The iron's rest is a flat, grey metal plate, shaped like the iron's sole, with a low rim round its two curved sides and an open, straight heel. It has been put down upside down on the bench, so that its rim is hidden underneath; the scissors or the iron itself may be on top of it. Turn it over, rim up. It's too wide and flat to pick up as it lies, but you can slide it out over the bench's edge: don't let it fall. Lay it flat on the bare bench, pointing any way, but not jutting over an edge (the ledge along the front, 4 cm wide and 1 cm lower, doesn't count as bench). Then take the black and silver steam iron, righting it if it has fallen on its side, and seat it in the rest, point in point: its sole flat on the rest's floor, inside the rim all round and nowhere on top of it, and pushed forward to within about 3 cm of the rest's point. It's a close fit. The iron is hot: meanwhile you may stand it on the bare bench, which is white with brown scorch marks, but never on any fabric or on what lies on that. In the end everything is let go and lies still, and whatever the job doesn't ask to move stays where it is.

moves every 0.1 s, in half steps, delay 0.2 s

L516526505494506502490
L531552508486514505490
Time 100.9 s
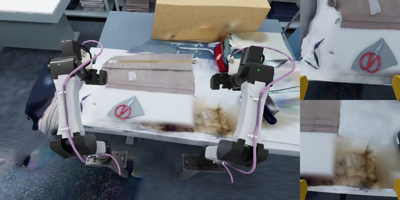C561 R582657353504588547600498496093 L435656362503588548600500494093

L545574513480520505495
L531554514486514505500
L529554518488514507490
L533558518488516507490
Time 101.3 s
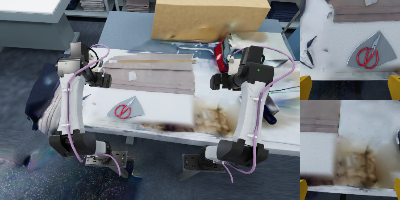C561 R582657353504588547600498496093 L440664362505591540599500486084

L543572517483520509495
L531556514486516507500
L529556516486516507490
L533560516486518507490
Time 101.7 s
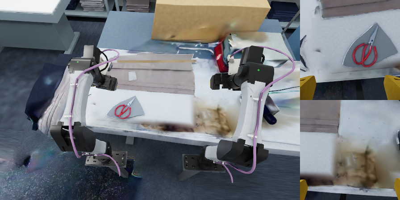C561 R582657353504588547600498496093 L446674364506595532597501478074

L543574515483522509495
L533562510484518507500
L531560510486518507490
L533560512487520509490
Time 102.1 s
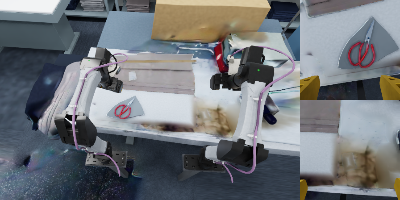C561 R582657353504588547600498496093 L452683366506597523595502469065

L545576511481526509495
L534564506482520507500
L530564506482520507491
L532562506482520507491
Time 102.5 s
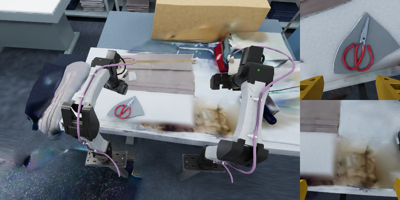C561 R582657353504588547600498496093 L458693368505599515592502461055

L543576507479526509495
L534560504482520507500
L526554502488518507494
L518544505492514504495
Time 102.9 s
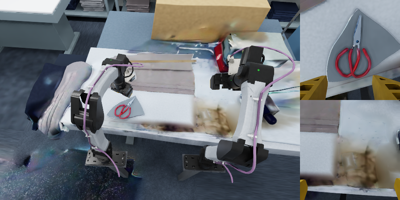C561 R582657353504588547600498496093 L463704370502600504588500452047

L518550503490514505500
L516552497488514505500
L509548491490510505500
L505540488492508503500
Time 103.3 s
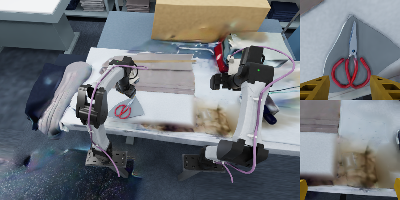C561 R582657353504588547600498496093 L467710372501600502585500448042

L501536488494506502500
L501534488492506503500
L501534488492506503500
L501532488492506504500
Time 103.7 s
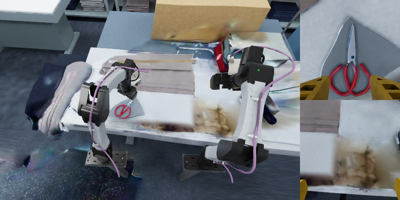C561 R582657353504588547600498496093 L468715372501600501584500446042

L501532484492506504500
L501530484492506503500
L499524484492506503500
L499520484492506503500
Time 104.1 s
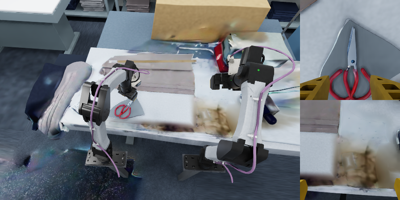C561 R582657353504588547600498496093 L468718373501600501584500446042

L499516484492506503500
L499516482492504503500
L499514482490504503500
L499514482490504505500
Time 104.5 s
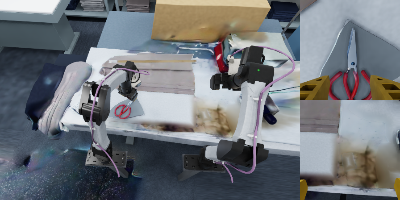C561 R582657353504588547600498496093 L468719373501600502584500446042

L499512484492504503500
L499506484492504503500
L497502488494502502500
L499500490
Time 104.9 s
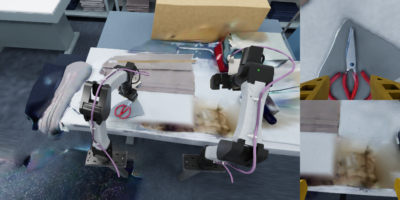C561 R582657353504588547600498496093 L468721372501600500583500445042

L499500492
L498500494
hold
hold
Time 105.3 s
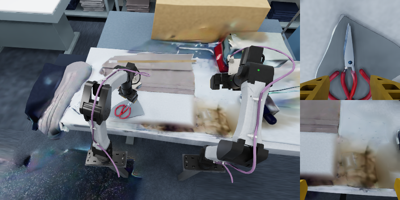C561 R582657353504588547600498496093 L468721371500600498583499444042

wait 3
L498510502
L498522500
L498532500
L498538502
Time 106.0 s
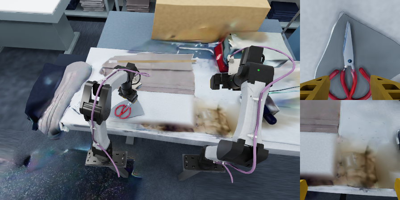C561 R582657353504588547600498496093 L468721370500600497583499444042

L501536510506498498500
L501530514508498497500
L503524518510498497500
L503522518510498497500
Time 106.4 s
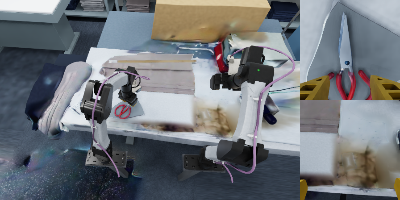C561 R582657353504588547600498496093 L467727368498600494583498444042

L503520518510498497500
L503516516508498497500
L503518516508498497500
L503518516508498497500
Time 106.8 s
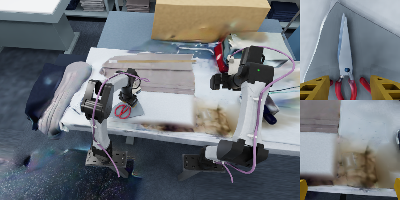C561 R582657353504588547600498496093 L467730368499600495583498444042

L503516514506498498500
L503512514506498498500
L503506514508498497500
L503504514508498497500
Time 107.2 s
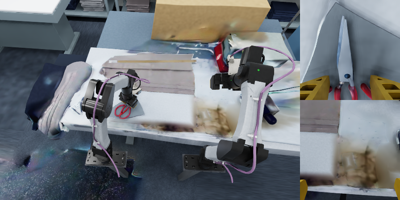C561 R582657353504588547600498496093 L467732368499600495583498444042

L501502514506498498500
L501502514506498498500
L501500512506498498500
L503500508
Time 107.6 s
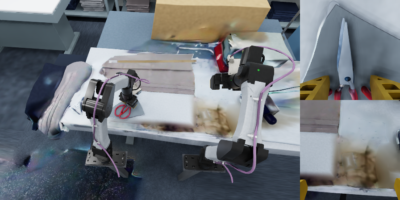C561 R582657353504588547600498496093 L467732368499600496583499444042

L500500504
hold
hold
L500502500
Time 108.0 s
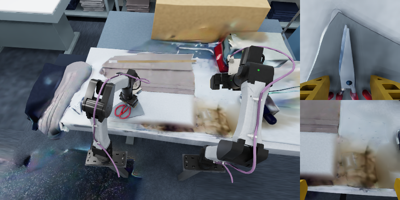C561 R582657353504588547600498496093 L468732370499600498583499444042

L500506500
L500506500
L500506500
L500506498
L500506496
L500506496
L500506496
L498504498
L498504498
L500504498
L500504498
L500504498
L500504498
L500504496
L498504498
L500502498
L500502498500500500494
L500502498500500500494
L498500498500500500488
L496502498500500502488
L496502498500500502488
L496502498498500502488
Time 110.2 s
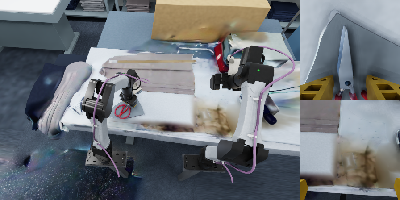C561 R582657353504588547600498496093 L468732370500600498583498444033

L496502496498500502488
L496500498498500502489
L496502498500500502494
L498502498500500502494
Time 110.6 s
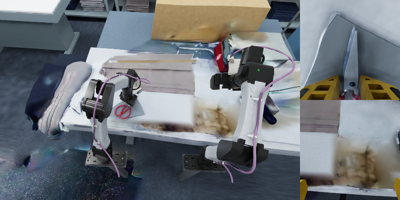C561 R582657353504588547600498496093 L468732370501600498583498444019

L498480498500500502494
L496460498500500502504
L496442500
L498422498
L500424502
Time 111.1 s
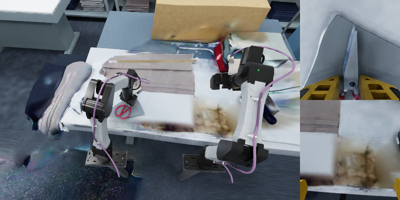C561 R582657353504588547600498496093 L468732370500600498583499444018

L502432506
L504444504
L504452502
L504454506
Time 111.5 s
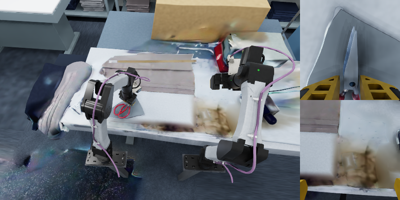C561 R582657353504588547600498496093 L467729369499600497583499444018

L504460508
L504474504
L502490498
L502502496
